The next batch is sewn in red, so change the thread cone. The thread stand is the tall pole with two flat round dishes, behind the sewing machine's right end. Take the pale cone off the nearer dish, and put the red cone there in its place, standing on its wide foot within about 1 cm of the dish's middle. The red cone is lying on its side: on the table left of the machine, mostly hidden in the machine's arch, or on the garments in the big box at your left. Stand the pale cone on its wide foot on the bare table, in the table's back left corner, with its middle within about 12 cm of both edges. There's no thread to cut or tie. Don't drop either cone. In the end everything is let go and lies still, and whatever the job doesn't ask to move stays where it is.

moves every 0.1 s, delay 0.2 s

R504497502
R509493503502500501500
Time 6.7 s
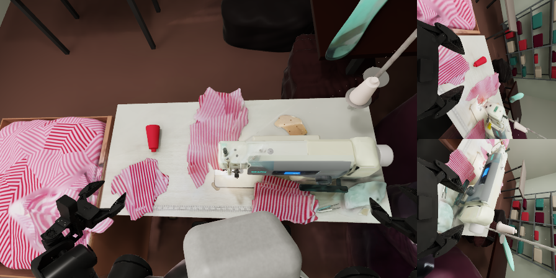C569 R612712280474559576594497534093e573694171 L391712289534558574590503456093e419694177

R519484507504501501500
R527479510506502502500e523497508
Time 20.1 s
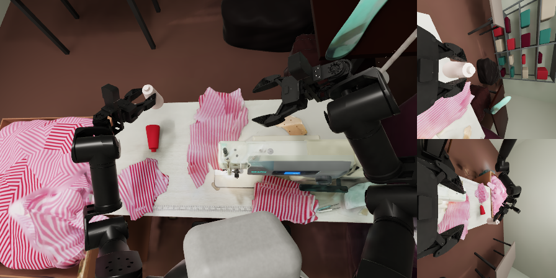C569 R510672339418557507509500600092e594668267 L414706381536547581591502458050e403690249

L448535504499476499490
L450536501499476499490
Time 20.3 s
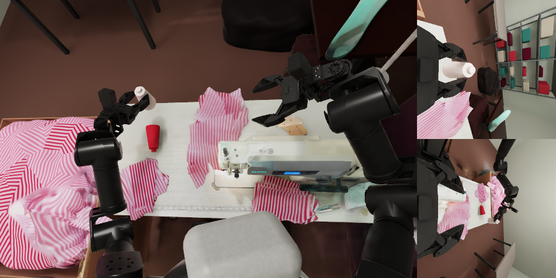C569 R510672339418557507509500600092e594668267 L400714383518547587598502479050e407694248

L450538500499475499490e528510504
L451539499499476498490e526506508
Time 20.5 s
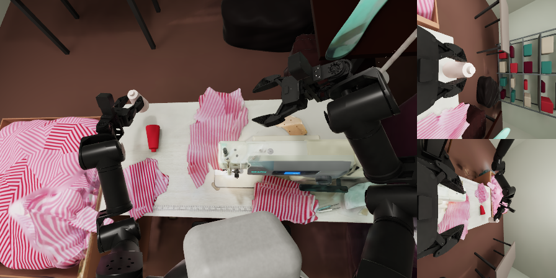C569 R510672339418557507509500600092e594668267 L392719384507547588600502491050e411695248

L459536500500479498490
L463533501500482499490
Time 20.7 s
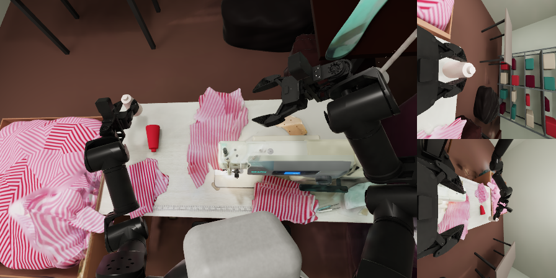C569 R510672339418557507509500600092e594668267 L382727383491548587600502509050e416697249

L476532501500487499490
L483529500500491499490
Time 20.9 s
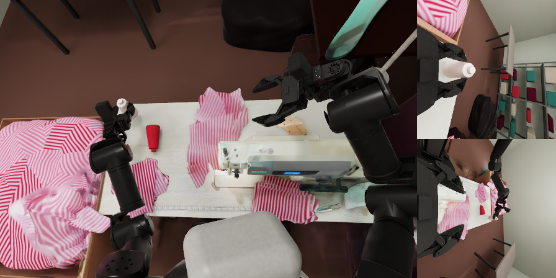C569 R510672339418557507509500600092e594668267 L373734383479548585597501523050e419697251

L492524500500496499490e495497503
L496519500e491497500
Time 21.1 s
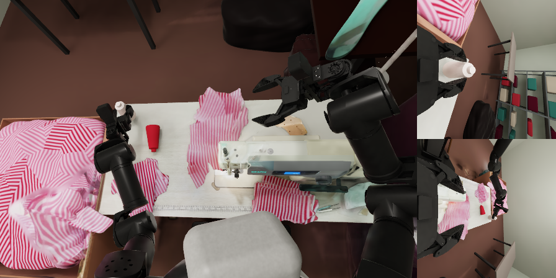C569 R510672339418557507509500600092e594668267 L369740383472548583595501531050e421697252

L498512500
L499510499
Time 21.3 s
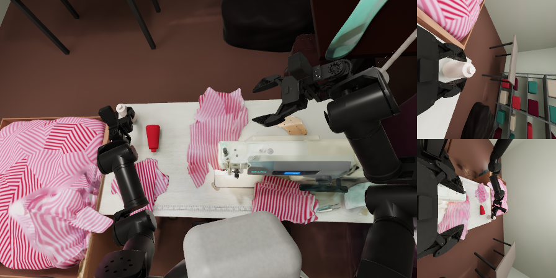C569 R510672339418557507509500600092e594668267 L367745384471548583594499534050e420696253

L500505500
L499502501
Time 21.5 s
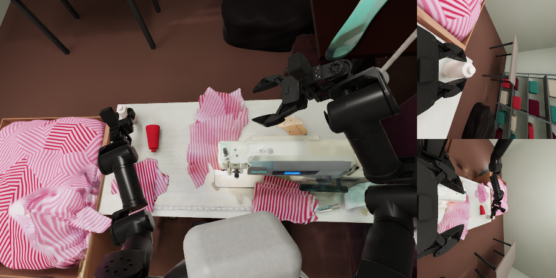C569 R510672339418557507509500600092e594668267 L367748383471548583594500534050e419696253

hold
Le495499499
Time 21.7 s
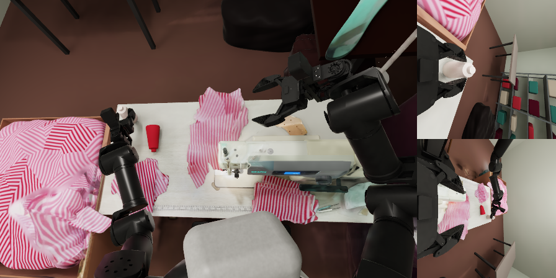C569 R510672339418557507509500600092e594668267 L367748383471548583594500534050e419696253

Le495499498
hold
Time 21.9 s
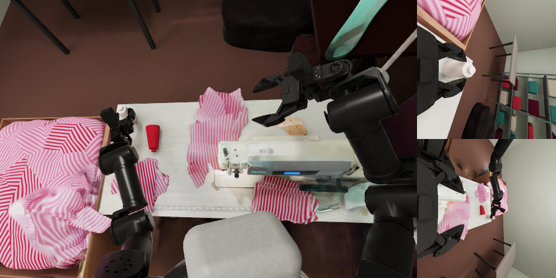C569 R510672339418557507509500600092e594668267 L367748384471548583594499534050e419696253

hold
hold
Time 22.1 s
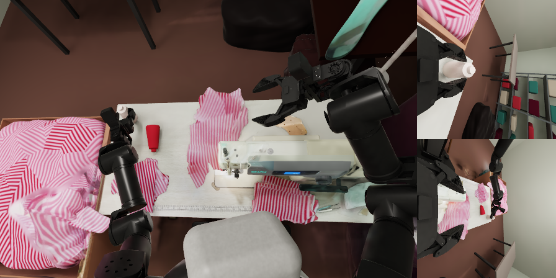C569 R510672339418557507509500600092e594668267 L367748384471548583594500533050e418696253

L500501499500499500540
L500501499500500500540
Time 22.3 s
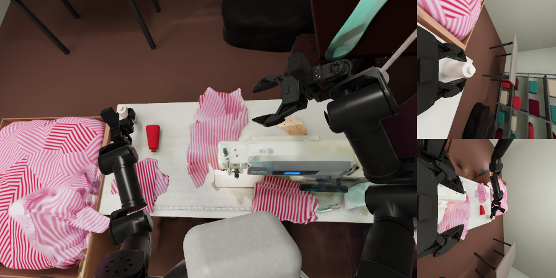C569 R510672339418557507509500600092e594668267 L367748384471548583594500533050e418696253

L501500500500500500540
L501499501500500500523
